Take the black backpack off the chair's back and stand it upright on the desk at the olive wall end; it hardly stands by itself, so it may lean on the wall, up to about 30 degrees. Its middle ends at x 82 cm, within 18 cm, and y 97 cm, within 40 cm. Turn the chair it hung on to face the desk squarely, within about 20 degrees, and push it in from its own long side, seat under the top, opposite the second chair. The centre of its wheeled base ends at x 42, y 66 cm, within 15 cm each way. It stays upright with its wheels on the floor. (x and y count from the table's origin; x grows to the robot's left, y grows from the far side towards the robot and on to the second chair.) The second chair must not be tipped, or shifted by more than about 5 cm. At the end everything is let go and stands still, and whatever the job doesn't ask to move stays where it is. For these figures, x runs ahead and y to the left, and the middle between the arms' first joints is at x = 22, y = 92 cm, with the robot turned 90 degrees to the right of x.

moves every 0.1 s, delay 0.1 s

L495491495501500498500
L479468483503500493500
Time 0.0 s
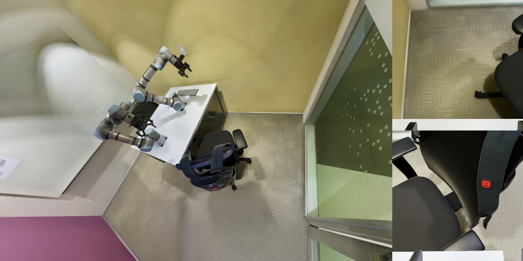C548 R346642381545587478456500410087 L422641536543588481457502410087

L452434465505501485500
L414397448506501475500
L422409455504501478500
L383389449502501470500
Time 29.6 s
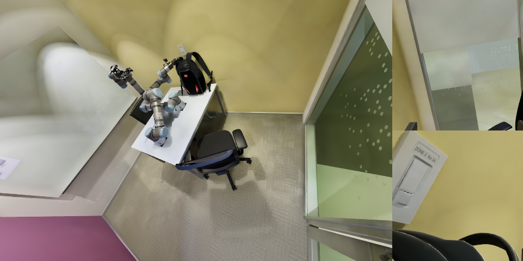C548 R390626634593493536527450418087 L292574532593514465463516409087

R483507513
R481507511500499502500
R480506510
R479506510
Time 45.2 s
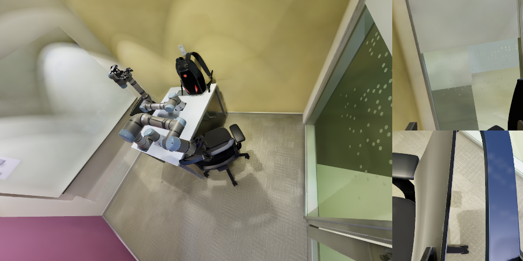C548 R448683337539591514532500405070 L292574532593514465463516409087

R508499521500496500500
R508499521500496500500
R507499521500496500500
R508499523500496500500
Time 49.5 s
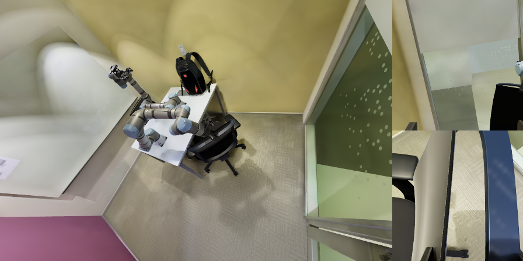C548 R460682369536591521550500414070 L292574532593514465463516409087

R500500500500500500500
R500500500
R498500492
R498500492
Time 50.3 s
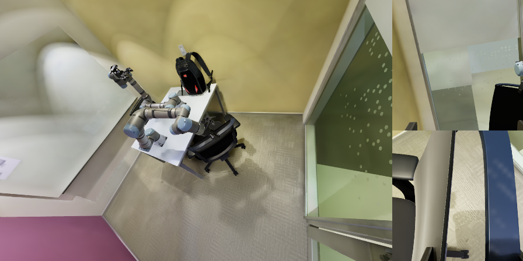C548 R460682370536591522551500414070 L292574532593514465463516409087

R500500497
hold
hold
hold
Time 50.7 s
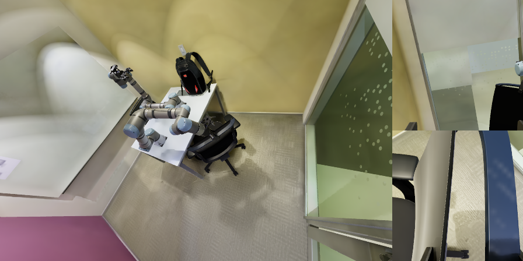C548 R460682369536591521551500414070 L292574532593514465463516409087

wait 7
R500500501
R501500502
R501500504
R502500506500499500500
R503500509
R503500511
R504500515500498500500
R504500517
R505500519500497500500
R505500521500497500500
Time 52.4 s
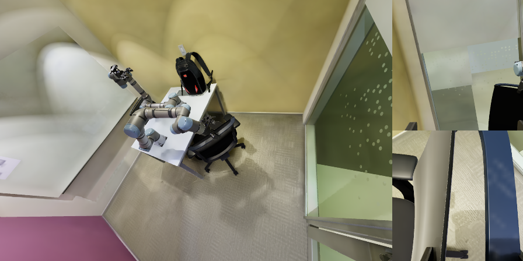C548 R461682371536591522552500414070 L292574532593514465463516409087

R506500523500496500500
R506500525500496500500
R505500522500497500500
R505500522501497500500
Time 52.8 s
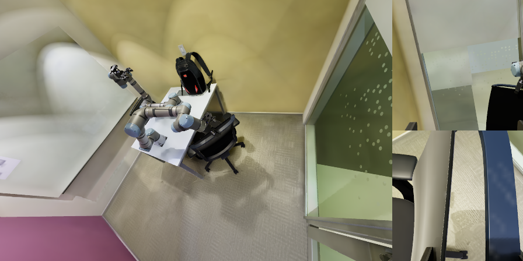C548 R462682377536591522554500416070 L292574532593514465463516409087

R505500523501497500500
R504500520501497500500
R505500522501497500500
R505500523500496500500
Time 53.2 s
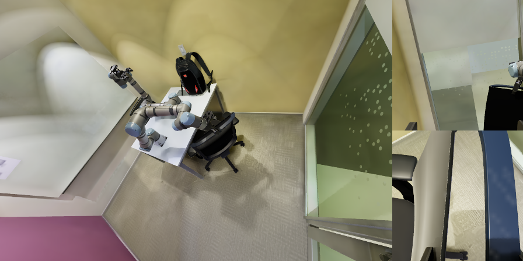C548 R464682381535591523556500417070 L292574532593514465463516409087

R504500520500497500500
R505500522500496500500
R505500523500496500500
R504500520500497501500
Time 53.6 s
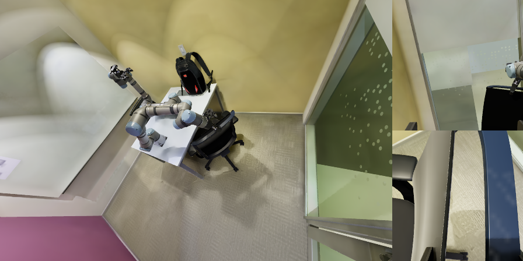C548 R465682385535591524558500418070 L292574532593514465463516409087

R505500521500497501500
R505500522500497501500
R505500519500497500500
R505500521501497500500
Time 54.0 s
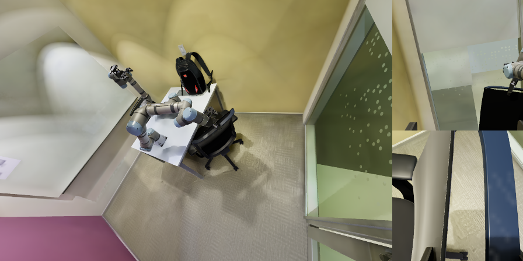C548 R466682389533591525560500420070 L292574532593514465463516409087

R505500523501496500500
R505500520501497500500
R505500522501496500500
R505501524500496500500
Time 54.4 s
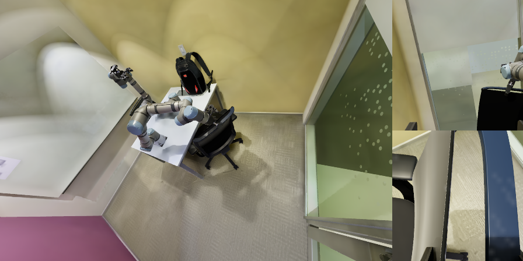C548 R467682393533591526561500421070 L292574532593514465463516409087

R504501520500497500500
R504501522500496500500
R505501523500496500500
R504501519500497500500
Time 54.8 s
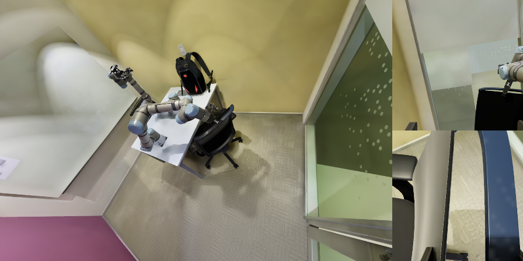C548 R468682398532591527564500423070 L292574532593514465463516409087

R504501522500497500500
R505501523500497500500
R504501520500497500500
R504501522501497500500
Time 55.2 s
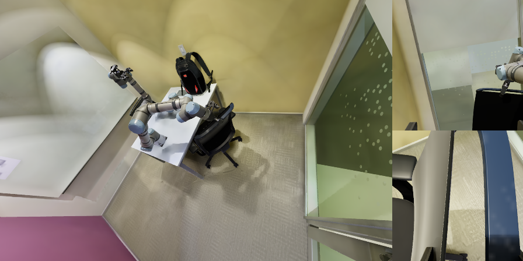C548 R469682402532591527566500424070 L292574532593514465463516409087

R504501523501496500500
R503501520501497500500
R504501522500496500500
R504501523500496501500
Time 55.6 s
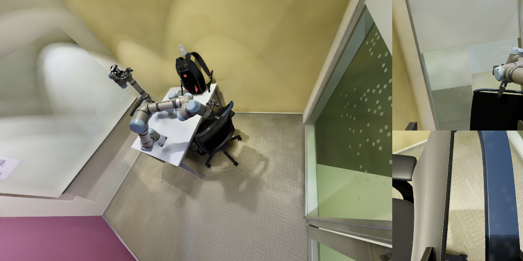C548 R470682406531591528567500426070 L292574532593514465463516409087

R503501520500497501500
R503501521500496501500
R503501523500496500500
R503501520500497500500
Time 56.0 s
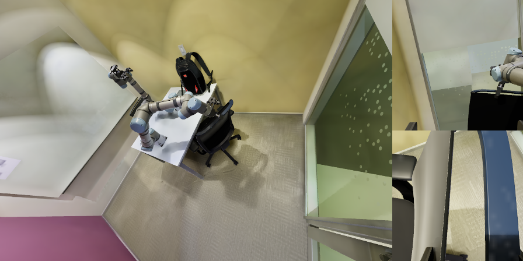C548 R471682411530591529569500428070 L292574532593514465463516409087

R503501522500497500500
R503501523501496500500
R503501520501497500500
R503501522501497500500
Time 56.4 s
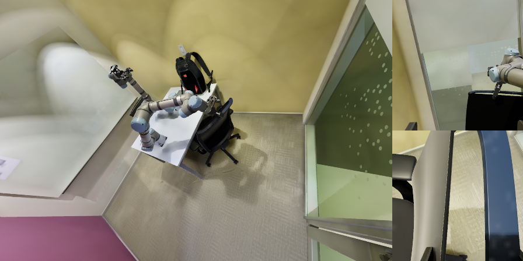C548 R471682414530591529571500429070 L292574532593514465463516409087

R503501523500496500500
R502501521500497501500
R503501522500496501500
R502501523500496501500
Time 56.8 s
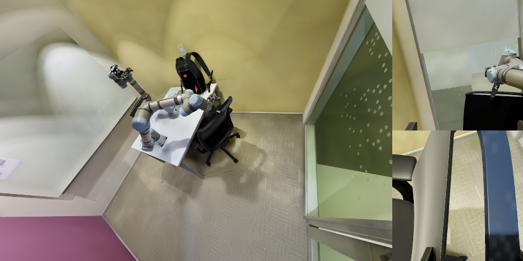C548 R472682419529591530572500431070 L292574532593514465463516409087

R502501520500497500500
R502501522500497500500
R502501523501496500500
R502501520501497500500
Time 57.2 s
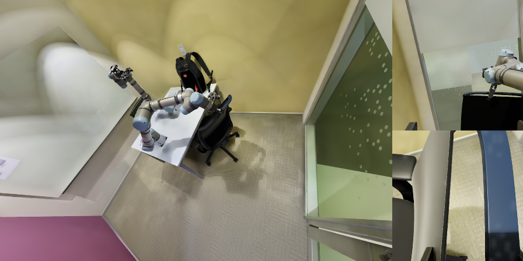C548 R473682424528591531574500433070 L292574532593514465463516409087

R502501522501496500500
R502501524500496500500
R501501521500497500500
R501501523500496501500
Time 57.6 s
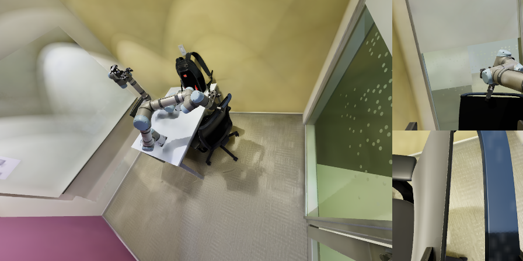C548 R473682428528591532576500435070 L292574532593514465463516409087

R500500500500500500500
R500500500
hold
hold
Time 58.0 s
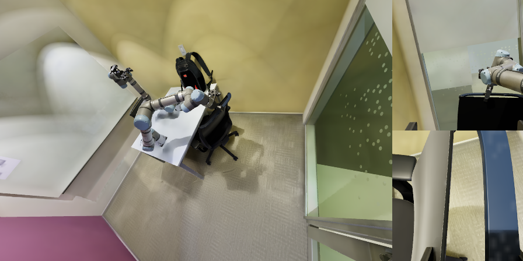C548 R473682429527591532577500436070 L292574532593514465463516409087

hold
hold
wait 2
R499500501500500500504
R499500502
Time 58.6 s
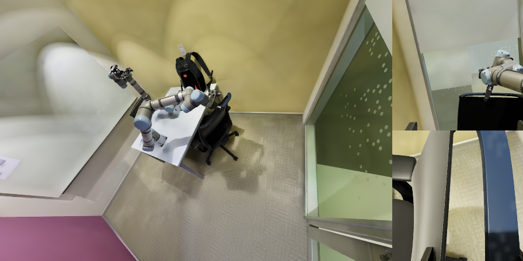C548 R474682429528591532576500435070 L292574532593514465463516409087

R499500503
R499500505
R500499508500499500500
R500499510
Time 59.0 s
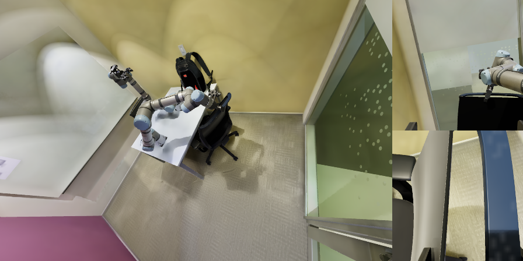C548 R473683429527591532576500435074 L292574532593514465463516409087

R500498513500498500500
R500498515
R500498518501497500500
R500498520501496500500
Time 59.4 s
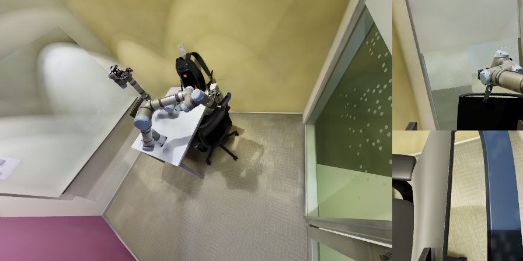C548 R473683431527591532577499436074 L292574532593514465463516409087

R500498522501496500500
R500499524501496500500
R500499526500496500500
R500499526500496500500
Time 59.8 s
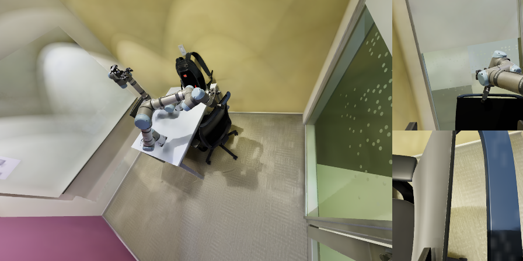C548 R474682435526591533579500438074 L292574532593514465463516409087

R500499527500496500500
R500499527500496500500
R500499527501496500500
R500499527501496500500
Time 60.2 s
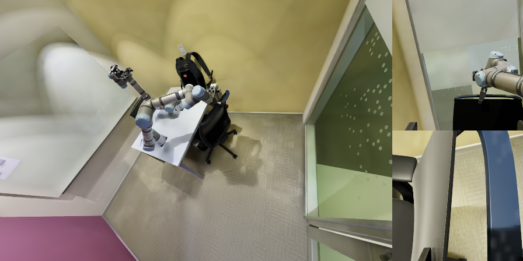C548 R474682441525591533581499441074 L292574532593514465463516409087

R500499527501496500500
R500499527501495500500
R500499527500495500500
R500499527500495500500
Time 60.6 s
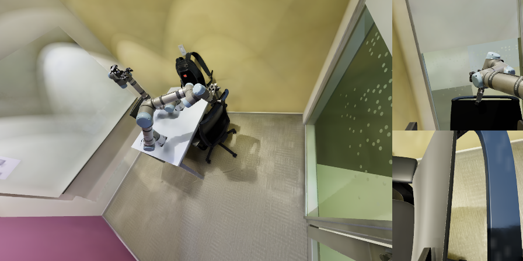C548 R474682446524591534582499443074 L292574532593514465463516409087

R500499527500496500500
R500499527500496500500
R500499527501496500500
R499499527501496500500
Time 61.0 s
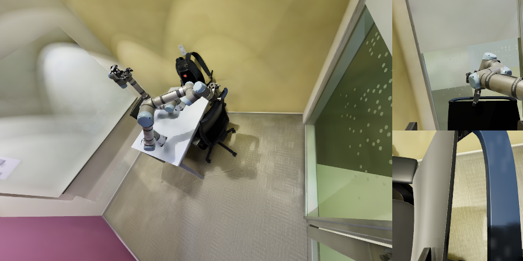C548 R474682451523591535584499446074 L292574532593514465463516409087

R499500527501496500500
R499500527501495500500
R499500527500495500500
R499500527500495500500
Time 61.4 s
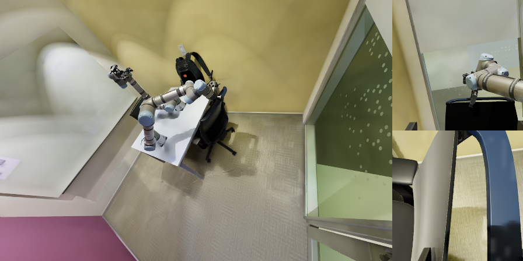C548 R474682457522591536586499448074 L292574532593514465463516409087

R499499522500497500500
R498499520500497500500
R498499519
R498499518501497500500
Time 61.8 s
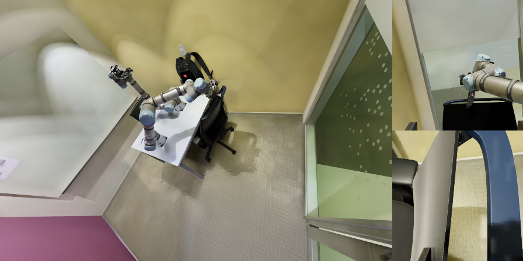C548 R474682462521591536587499451074 L292574532593514465463516409087

R498499518
R498499517
R498499517501497500500
R499499516
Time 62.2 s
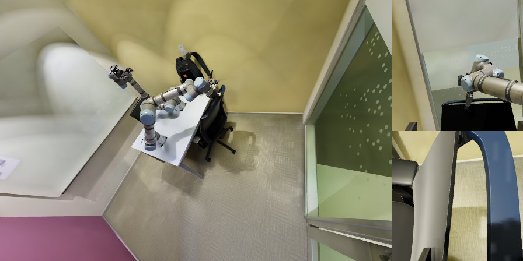C548 R474682465521591537588499453074 L292574532593514465463516409087

R499499515
R499499514500498501500
R498499513
R498499512500498501500
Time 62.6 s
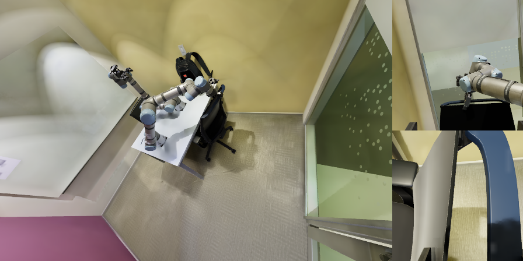C548 R474682468520591537589499454074 L292574532593514465463516409087

R498500511
R498500510
R499500509
R499500508
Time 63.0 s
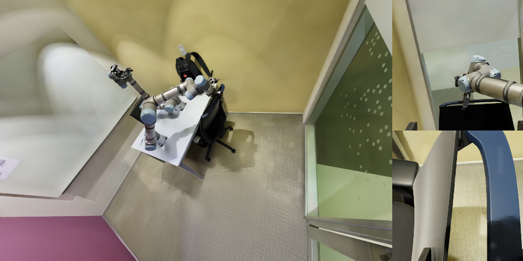C548 R473682470519591537589500455074 L292574532593514465463516409087

R499499508501498500500
R499499508
R498499508
R498499509
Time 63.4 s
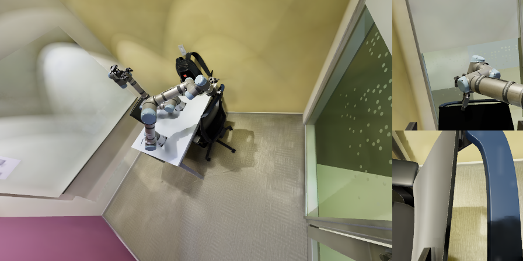C548 R473682470519591537590500455074 L292574532593514465463516409087

R498499509
R498499508
R499499508
R499499508
